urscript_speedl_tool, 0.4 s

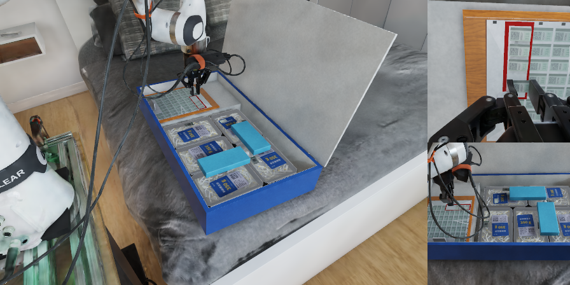R -135 557 962, -12 99 0, -88 -11 -46, 22. Camera 682, -7 65 76, 99 11 0

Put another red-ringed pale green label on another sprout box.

speedl(in_tool([0.154, 0.080, -0.007, -0.01, 0.00, 1.08]), a=5)
rq_move(220)
